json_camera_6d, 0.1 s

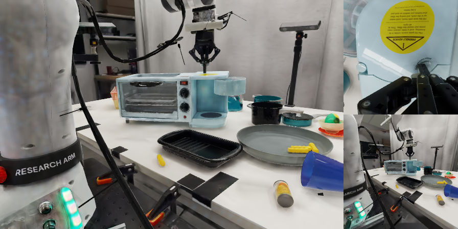R 136 -183 894, 5 96 26, -96 -2 27, 0. Camera 286, -4 -96 -26
{"arm": {"position": [0.136, -0.183, 0.894], "rotation": [-0.263, 0.267, -0.927, -0.963, -0.020, 0.267], "gripper": 0.000}}

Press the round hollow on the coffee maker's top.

{"arm": {"position": [0.137, -0.199, 0.841], "rotation": [-0.272, 0.260, -0.927, -0.961, -0.028, 0.274], "gripper": 0.015}}
